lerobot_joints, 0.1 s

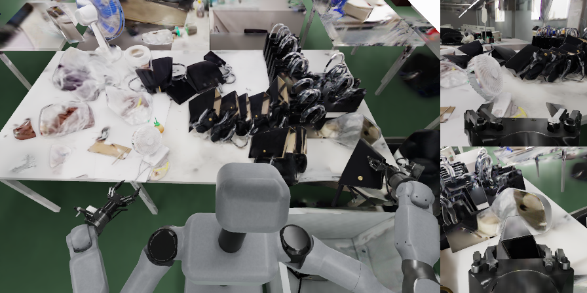R joints -164 29 131 94 101 -34 -11, 412 -692 260, 82 -11 -56, -26 -95 -19, 62. L joints 127 -60 -96 -118 -56 10 51, 298 444 185, 89 -36 -27, -37 -93 1, 88. Camera -164 34 1199, 56 0 -83, 2 -100 1
{"right_j1.pos": -164.4, "right_j2.pos": 28.6, "right_j3.pos": 130.9, "right_j4.pos": 93.7, "right_j5.pos": 100.6, "right_j6.pos": -34.4, "right_j7.pos": -10.7, "right_grip.pos": 71, "left_j1.pos": 127.0, "left_j2.pos": -60.1, "left_j3.pos": -95.6, "left_j4.pos": -117.9, "left_j5.pos": -55.5, "left_j6.pos": 10.4, "left_j7.pos": 50.8, "left_grip.pos": 100}

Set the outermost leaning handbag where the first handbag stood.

{"right_j1.pos": -164.1, "right_j2.pos": 28.3, "right_j3.pos": 131.8, "right_j4.pos": 94.7, "right_j5.pos": 101.8, "right_j6.pos": -34.9, "right_j7.pos": -9.7, "right_grip.pos": 26, "left_j1.pos": 127.0, "left_j2.pos": -60.1, "left_j3.pos": -95.6, "left_j4.pos": -117.9, "left_j5.pos": -55.5, "left_j6.pos": 10.4, "left_j7.pos": 50.8, "left_grip.pos": 100}
